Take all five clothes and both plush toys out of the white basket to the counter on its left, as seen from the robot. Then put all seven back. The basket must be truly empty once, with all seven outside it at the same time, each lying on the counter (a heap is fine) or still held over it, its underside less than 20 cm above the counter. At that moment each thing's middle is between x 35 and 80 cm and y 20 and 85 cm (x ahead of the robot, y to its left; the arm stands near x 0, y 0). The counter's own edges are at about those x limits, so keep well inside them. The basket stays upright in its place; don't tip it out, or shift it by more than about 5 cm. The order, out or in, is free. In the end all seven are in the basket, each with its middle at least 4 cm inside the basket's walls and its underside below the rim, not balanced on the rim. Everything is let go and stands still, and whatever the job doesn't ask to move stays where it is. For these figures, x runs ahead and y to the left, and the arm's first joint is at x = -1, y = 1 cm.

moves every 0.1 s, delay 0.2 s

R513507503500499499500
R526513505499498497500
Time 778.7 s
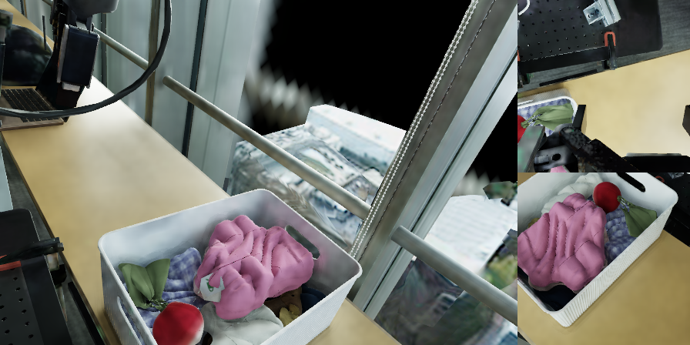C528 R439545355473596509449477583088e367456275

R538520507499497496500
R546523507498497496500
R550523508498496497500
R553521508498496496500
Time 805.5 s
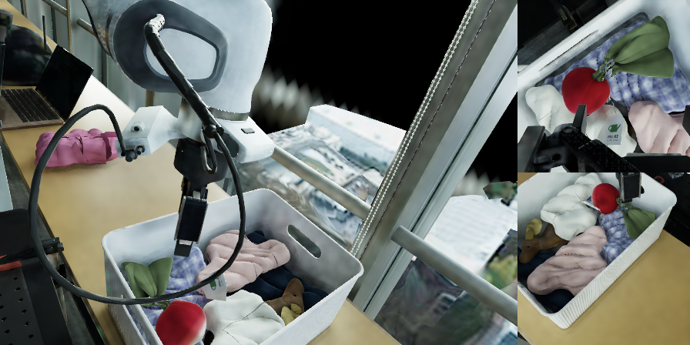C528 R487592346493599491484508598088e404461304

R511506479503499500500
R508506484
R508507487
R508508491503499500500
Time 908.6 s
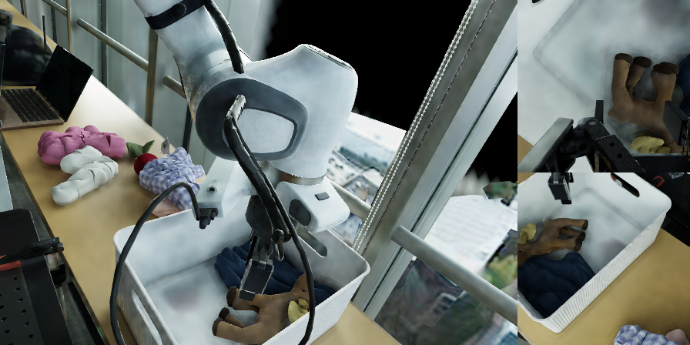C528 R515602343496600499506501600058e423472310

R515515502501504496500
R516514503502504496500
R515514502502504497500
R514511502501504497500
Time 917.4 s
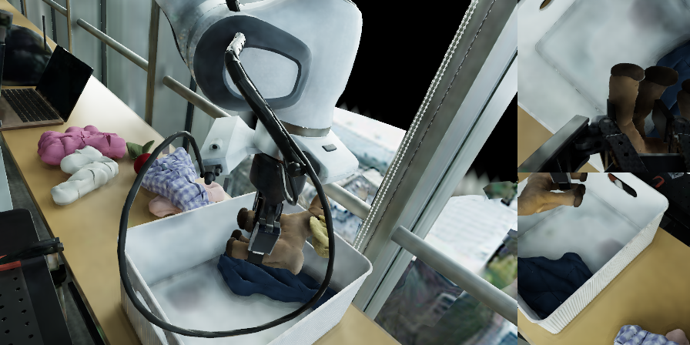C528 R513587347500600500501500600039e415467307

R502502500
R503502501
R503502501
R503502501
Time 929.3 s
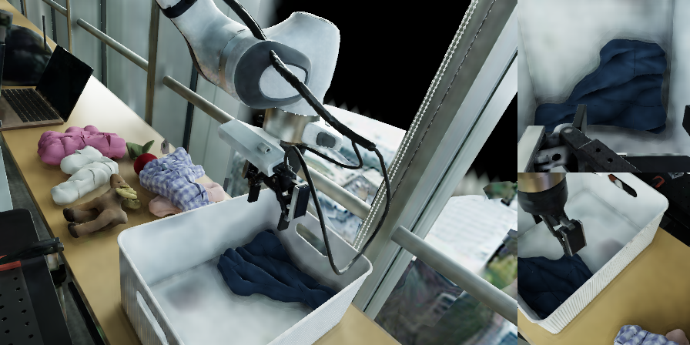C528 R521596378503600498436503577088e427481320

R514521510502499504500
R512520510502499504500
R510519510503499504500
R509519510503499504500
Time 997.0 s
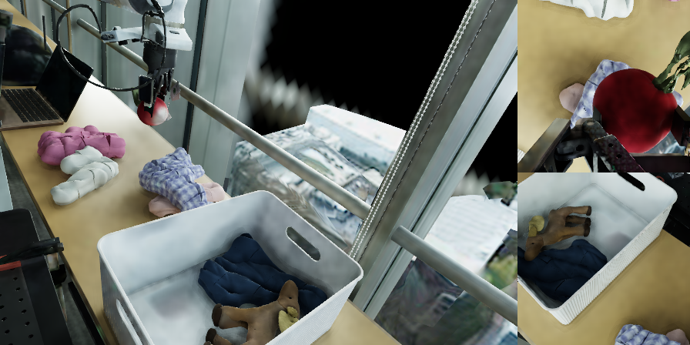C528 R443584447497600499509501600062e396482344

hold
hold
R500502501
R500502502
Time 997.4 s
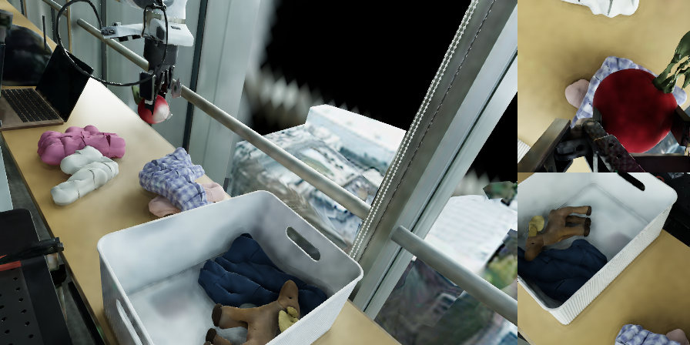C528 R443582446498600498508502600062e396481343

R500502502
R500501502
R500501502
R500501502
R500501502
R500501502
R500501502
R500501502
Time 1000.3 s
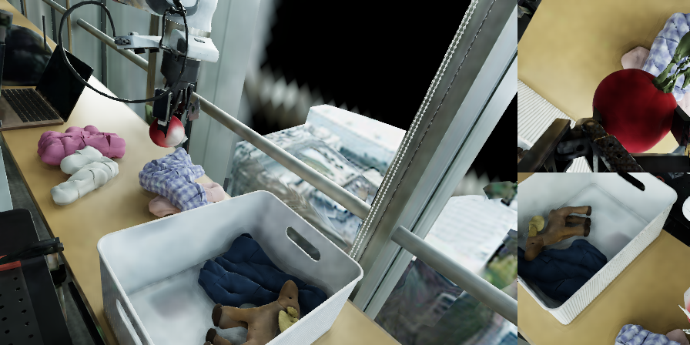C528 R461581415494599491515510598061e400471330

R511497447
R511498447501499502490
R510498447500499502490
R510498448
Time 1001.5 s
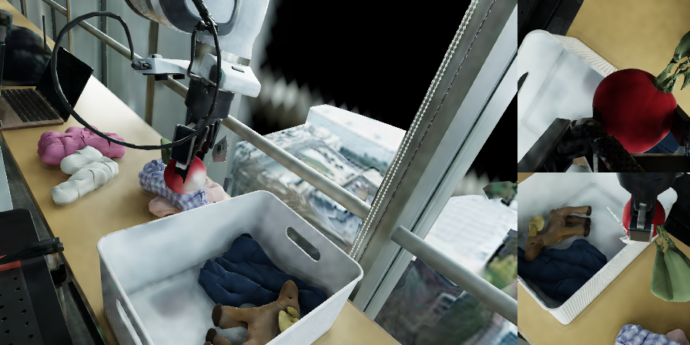C528 R482581373489598486521516596061e404465316

R506498448500499504490
R505498449500499504490
R505498449500499504490
R505498450500500504490
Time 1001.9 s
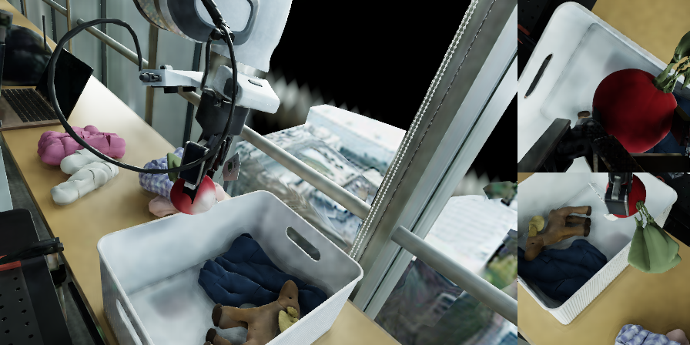C528 R487581362487598484522518596061e405464313

R505500450500500504490
R505503451500499504490
R504511454501499504490
R503519458501499504490
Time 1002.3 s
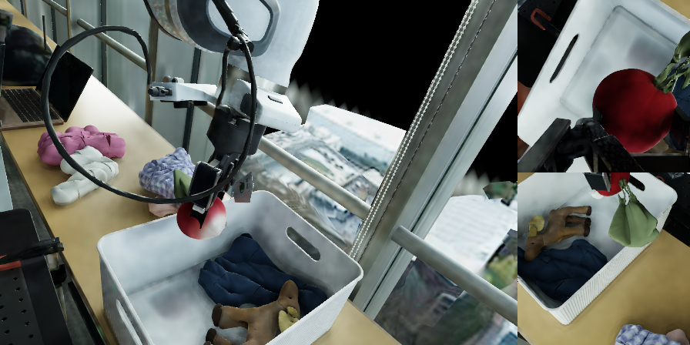C528 R493582348485597482524521595061e407464311

R501532467501499504490
R500542476501498503490
R499550487502498502490
R497554494503498501490
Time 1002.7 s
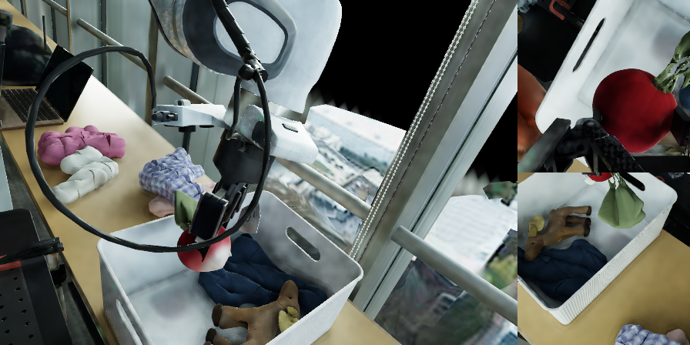C528 R496587337482597481524523594061e410466311

R496554498504499501490
R495554500504499501490
R494553500504500501490
R494552500505500501490
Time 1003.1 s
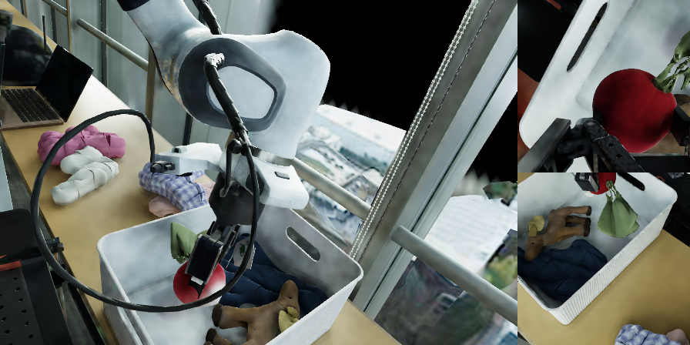C528 R497602336482596479523525594061e415470316

R493551498505500501490
R492547497505499501490
R492536497505499501490
R492531497505500501490
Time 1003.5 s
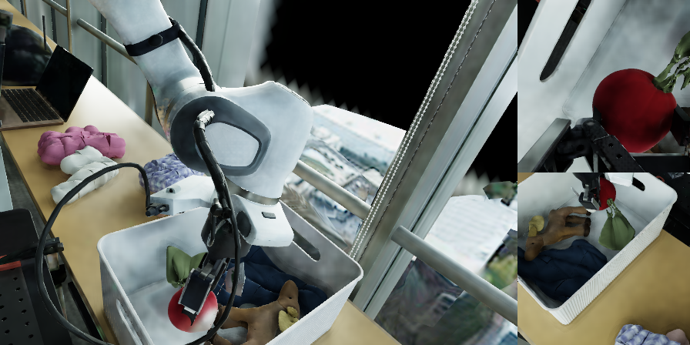C528 R496616335482596479523525594061e420476321

R492525498505500500490
R493522498505500500490
R492520498505500500490
R492517498505500500490
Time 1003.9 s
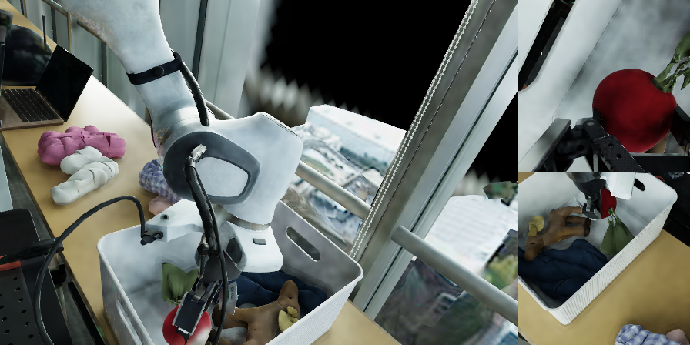C528 R495625334482596479522525594061e423480324

R493513498504500500490
R493512498504500500490
R493513497504501500490
R492515497504501500490
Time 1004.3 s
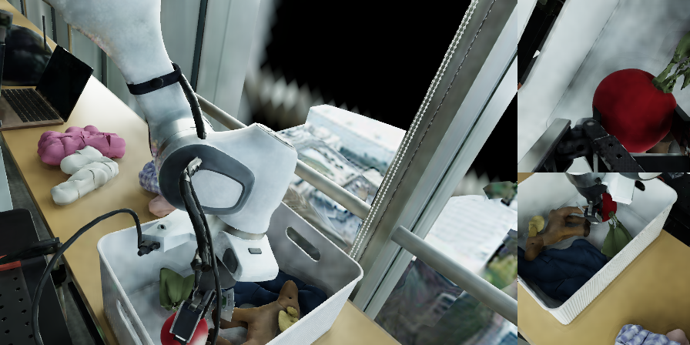C528 R495627334482596479522525594061e424481325

R492517496504501500490
R492516496504500500490
R493513497504501500527
R493511497503501500527
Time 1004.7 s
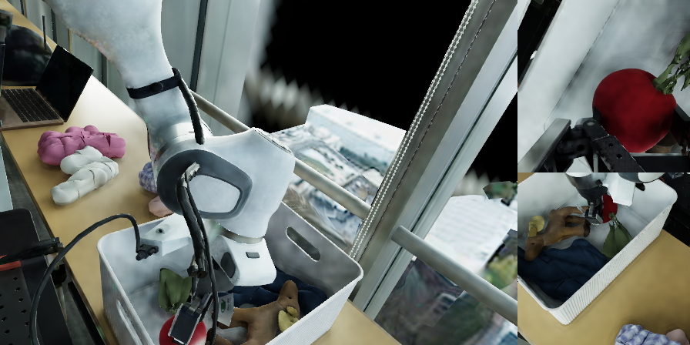C528 R494629334482596479522524595061e425482325

R494509497503501500527
R494507498504501500519
R495505499504501500510
R495502499503500500500
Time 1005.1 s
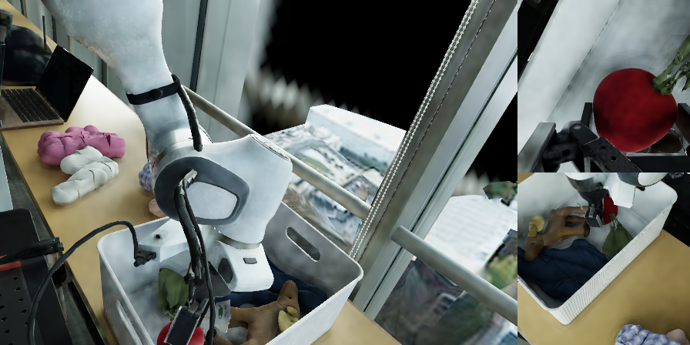C528 R494632334482596480522524594087e426483325

R496500498
R497499500
R497497501
R498497501
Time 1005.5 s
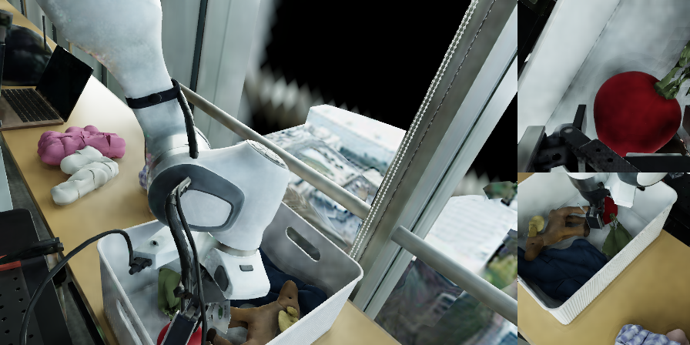C528 R493633333482597482522522595088e426483325

R499496501
R499496500
R499497500
hold
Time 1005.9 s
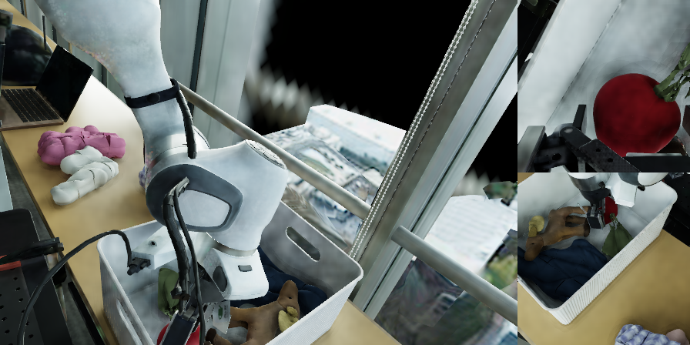C528 R493633333482597482522522595088e426483325

hold
hold
hold
hold
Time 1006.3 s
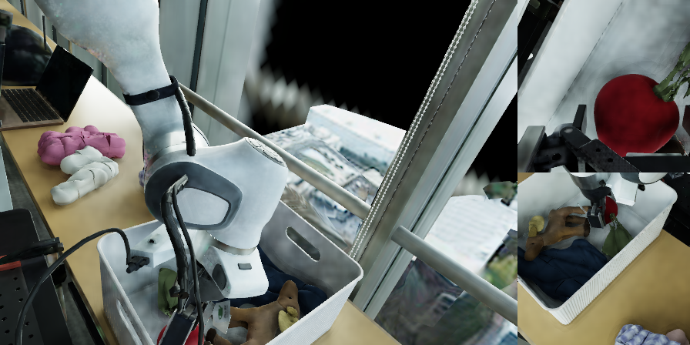C528 R493632333482597482522521595088e425481324

R504477502
R506454505
R507432505
R505417503
R501413507498499501500
R497415510498497501500
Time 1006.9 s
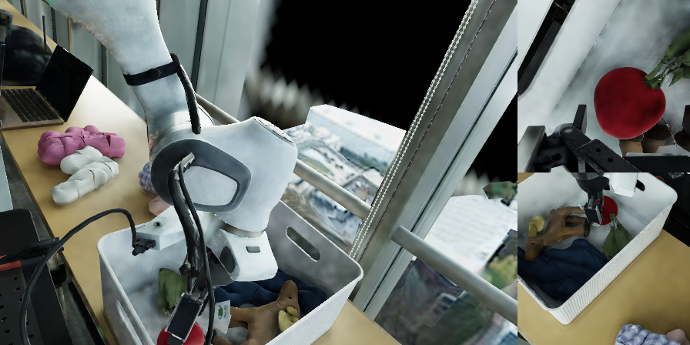C528 R495619336482597485521519596088e421476320

R493434520498494500500
R491453528498492499500
R490473535497490499500
R489487539497488499500
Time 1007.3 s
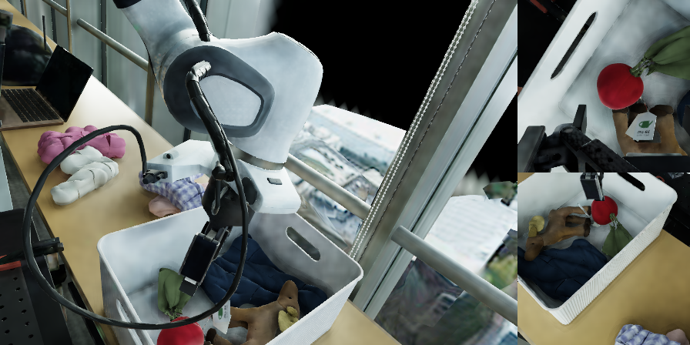C528 R494596342483598487516515598088e412467313

R490495541497487500500
R492497541498486500500
R495498541498485499500
R497499541499485499500
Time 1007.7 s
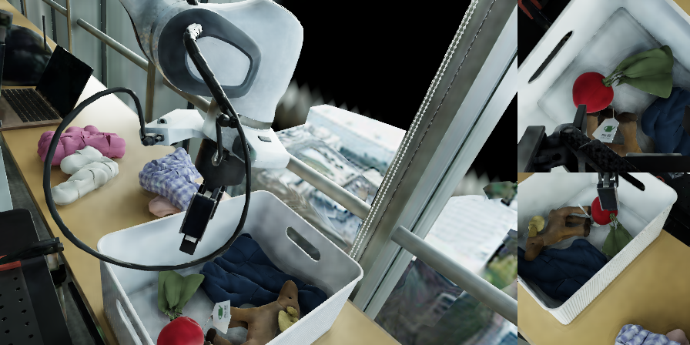C528 R488593355486598488504513599088e408465313

R498500542499485498500
R499502543499485498500
R500504545499485498500
R501505546499485498500
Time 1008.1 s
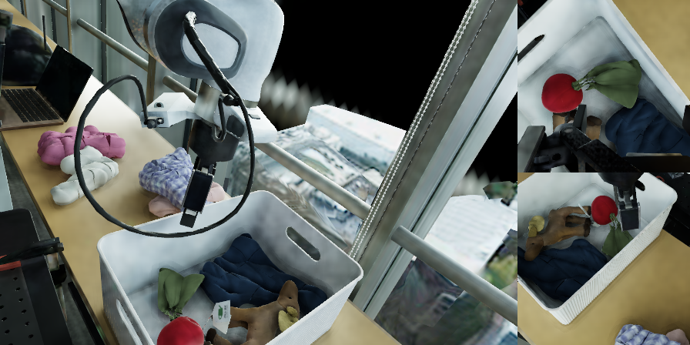C528 R484591367488599489489510599088e407466315

R502506547499485497500
R502507548499485497500
R502507548500485497500
R502507549500484497500
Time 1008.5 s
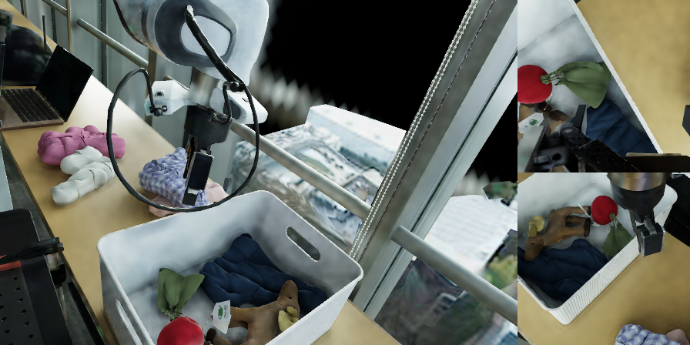C528 R480591381490599490475507597088e407467319

R502508549500485497500
R502509550500485497500
R502510550500485497500
R502511551500485497500
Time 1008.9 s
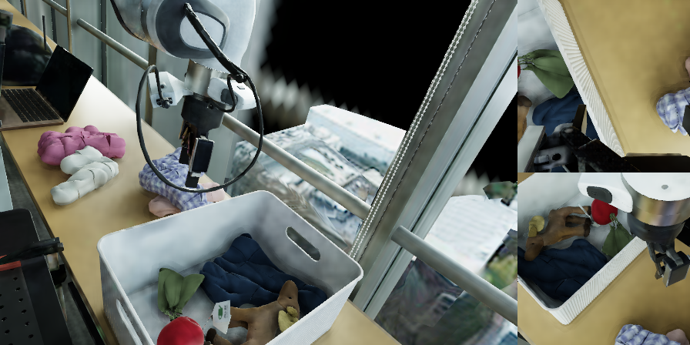C528 R476591394492599492461505592088e407470324

R502512551501485497500
R502513551501485496500
R501514551501485496500
R501515551500485496500
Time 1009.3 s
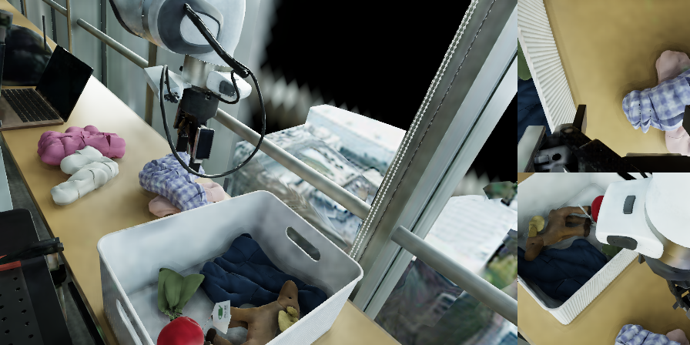C528 R473592407494600494448502585088e407473329

R501516552500485496500
R501516553500485496500
R501517553501485497500
R501518553501485497500
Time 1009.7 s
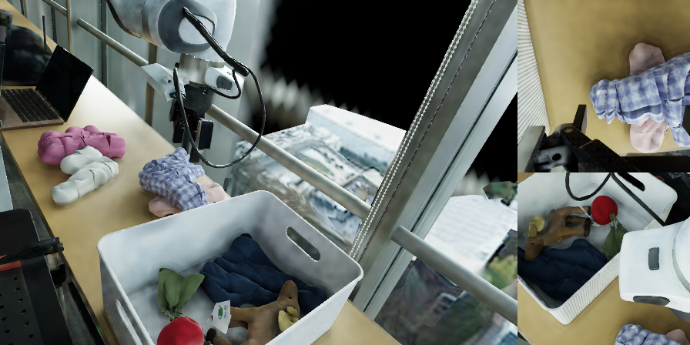C528 R469594421496600497436500577088e408478334

R504516539500489497500
R505517536499490496500
R505517533499490496500
R503517533499490496500
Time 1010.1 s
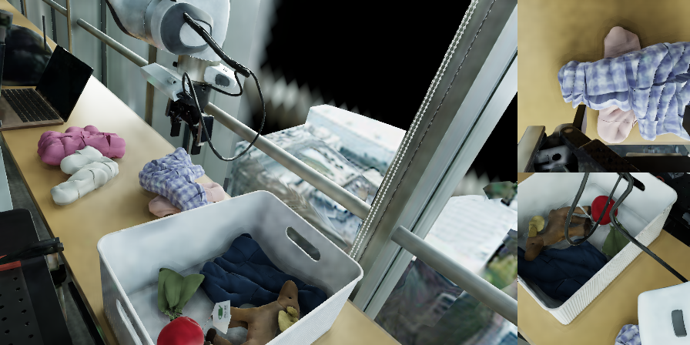C528 R467596432497600500427498569088e409483339

R503515526499493497500
R504515523499494497500
R505515520499495497500
R505515519498495497500
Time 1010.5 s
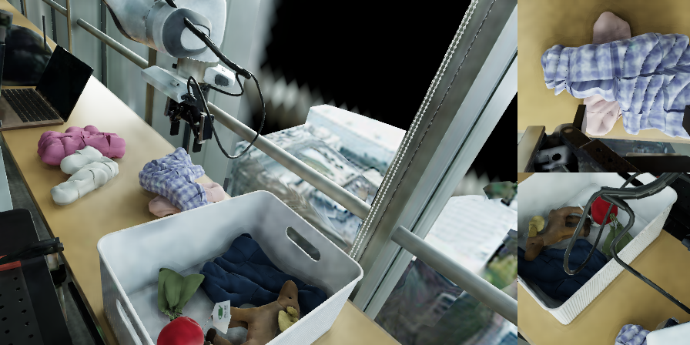C528 R466598439497600501423497563088e410487343

R504515518498495497500
R503514517498495497500
R503514516498496497500
R503514515498496497500
